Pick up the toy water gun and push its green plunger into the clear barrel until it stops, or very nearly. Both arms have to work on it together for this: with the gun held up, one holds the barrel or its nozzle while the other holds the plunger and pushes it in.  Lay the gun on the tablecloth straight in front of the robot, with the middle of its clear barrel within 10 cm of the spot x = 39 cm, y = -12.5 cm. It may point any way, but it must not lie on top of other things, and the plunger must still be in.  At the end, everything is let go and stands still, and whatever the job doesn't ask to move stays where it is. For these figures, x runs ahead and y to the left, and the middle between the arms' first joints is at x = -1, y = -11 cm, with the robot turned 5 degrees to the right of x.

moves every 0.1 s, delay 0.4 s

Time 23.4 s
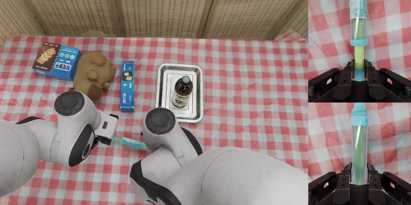C568 R507714287501600498476498403025e543564224 L454714301501600500474500403017e437561235

R495510507 L499511507
R495508506 L500508507
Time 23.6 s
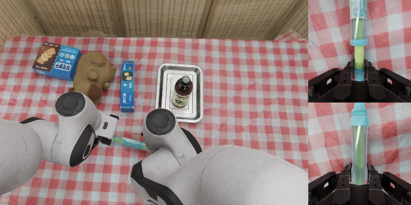C568 R507715287501600498476499403025e543564226 L454716301501600500474501403017e437562236

R495507506 L500508506
R495507506 L500508506
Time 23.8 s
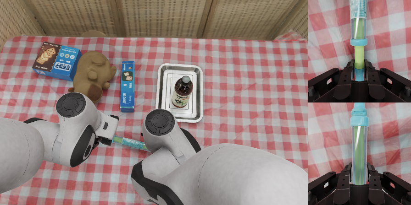C568 R507717288502600498476499403025e543565227 L454717301501600501474501403017e438562237

R495507506 L500508506
R495507505 L499508505
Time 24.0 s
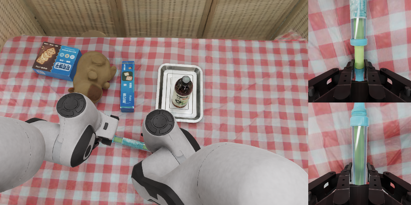C568 R507717288502600498476499403025e543565227 L454717301501600501474501403018e438563238

R494506504 L499508504
R494506503 L499508502
R495506502 L499508500
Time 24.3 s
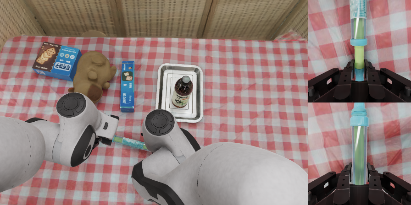C568 R507717288502600498475499403025e542565227 L454717301501600501474501403018e438563238

R495506501 L499508499
R495506501 L499508499
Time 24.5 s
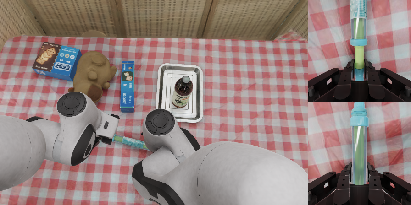C568 R507717289502600499475499403025e542566228 L454717302501600501474501404018e438563238

R495505501500500502535 L499507499498500501533
R495504501500500502535 L499506499498500501533
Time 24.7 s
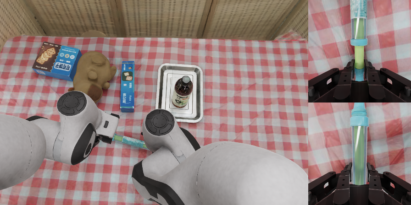C568 R507717289502600499474500403025e542566228 L454717303501600501474502404018e438563238

R495498501500500502535 L499500498497500501532
R498491498499500501526 L499491499498499501525
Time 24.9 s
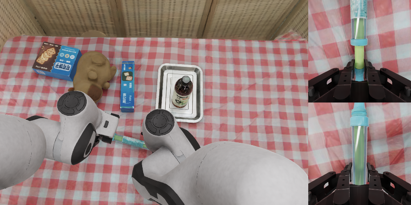C568 R507717289502600499474500403025e542566228 L454717303501600501474502404018e438563238

R500466495499500500517 L498466497498499501516
R502443493499500500508 L498441498499499500508
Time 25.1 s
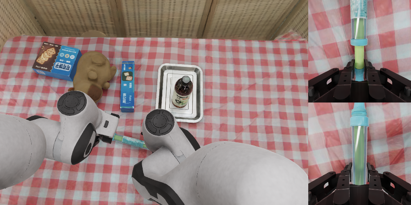C568 R506717289501600500474500403030e542566228 L454718303501600501473501404022e438563239

R506423491 L497418499
R510434490499497498500 L497428498
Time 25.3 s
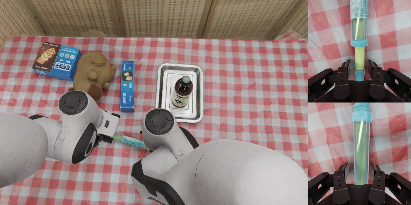C568 R505718291500600501474501403047e542566229 L454719303500600501473501404038e438564239

R513431487499496498500 L496423495
R514454484498496498500 L495446491
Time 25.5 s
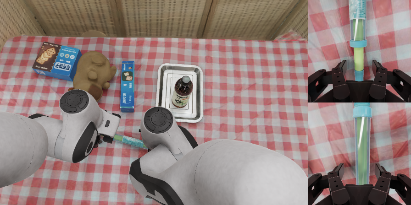C568 R503715292499600501472501404060e542565227 L454717303500600499472499404050e438563238

R514473482497497498500 L496464489
R514489483497497499500 L496480489
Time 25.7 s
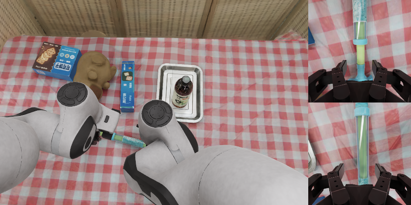C568 R502706293498600501471501404060e543562221 L455708304499600499472499404050e437560232

R513498482496497499500 L496489489
R512501482496497499500 L496493489
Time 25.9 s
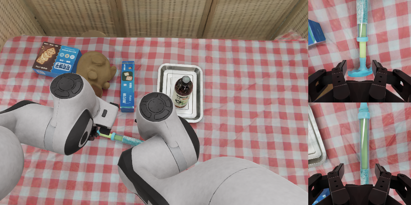C568 R502696294499600502471502404060e544558213 L455699305499600500472500404050e435557224

R512501483497497499500 L497492490
R509499486498497499500 L497491492
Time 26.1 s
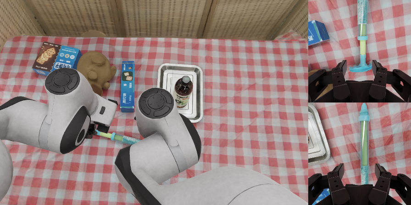C568 R502691294499600503472503404060e544557209 L454694305499600501472500404050e434555220

R507496491 L497491495
R504495495 L498493497
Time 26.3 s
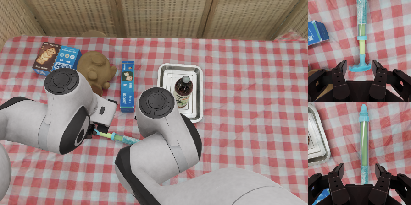C568 R503691293499600502472502404060e544557209 L454694305499600500472500404050e434555219

R501496498 L498497499
hold
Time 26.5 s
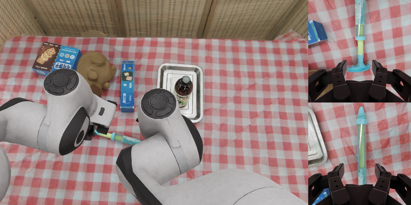C568 R504692291500600500473500404060e544557208 L454694304499600499473499404050e434555218

L500502500
R499502501 L501503501
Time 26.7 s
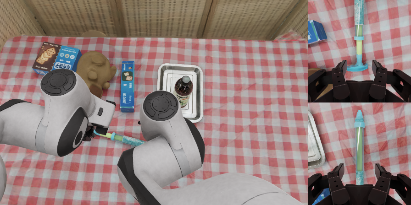C568 R505692289500600499474499403060e545556207 L454692303500600500474500403050e433554216

R499502502 L501502502
R499502502 L501502502
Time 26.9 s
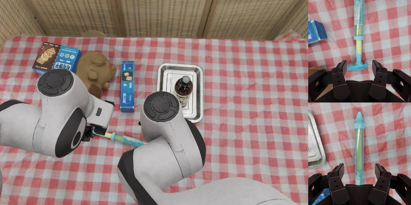C568 R506691289500600500474500403060e545556206 L453691302500600500474500403050e433554215

R499502502 L501502502
R499502502 L500502502
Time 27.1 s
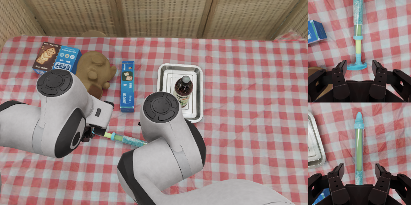C568 R506691289501600500475500403060e545556205 L453691302500600500474500403050e433554215

R499502502 L500502502
R499502502 L500502502
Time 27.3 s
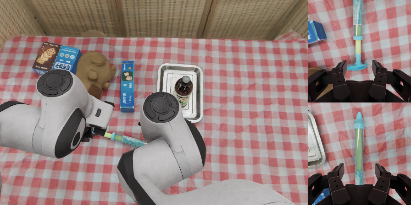C568 R506691289501600500475500403060e545556205 L453691302500600500474500404050e433554215

R499502502 L501501502
R499501502 L501501503
R499501502 L501500503
R499500503 L501500503
R499500503 L501500503
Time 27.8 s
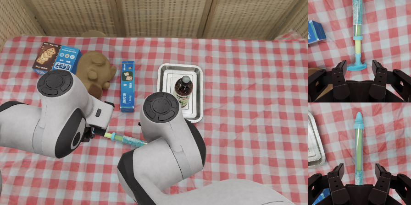C568 R506691289501600500475500403060e545556205 L453692302500600499474500404050e433554215

R499499503 L501500502
hold
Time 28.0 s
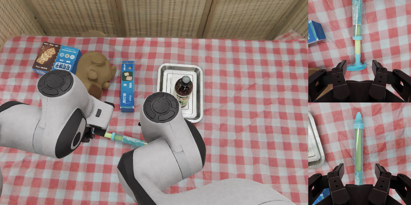C568 R506691289501600499475500403060e545556206 L453692302500600499473499404050e433554215

hold
hold
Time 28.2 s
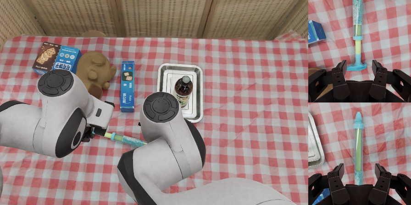C568 R505691289500600499475500403060e545556206 L453692302500600499473499404050e433554215

hold
hold
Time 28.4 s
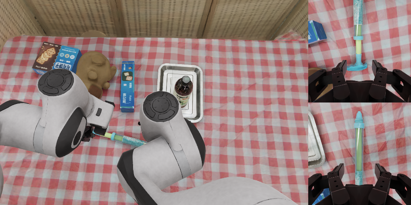C568 R505691289500600500475500403060e545556206 L454692303500600499473500404050e433554215

hold
hold
